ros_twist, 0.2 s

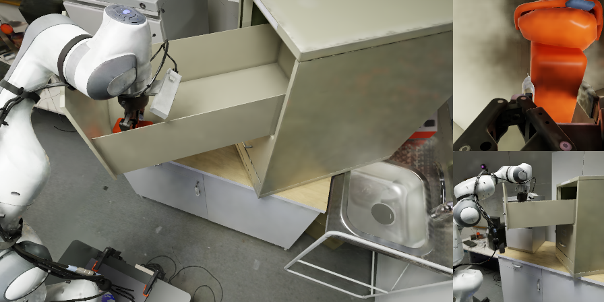R 487 -39 510, -5 22 -97, -97 -24 0, 57. Camera 149 -455 1115, 52 21 -83, 40 -92 2

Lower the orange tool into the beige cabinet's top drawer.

twist: {linear: {x: 0.001, y: 0.002, z: -0.001}, angular: {x: 0.01, y: 0.00, z: 0.01}}
gripper: {position: 0.017}
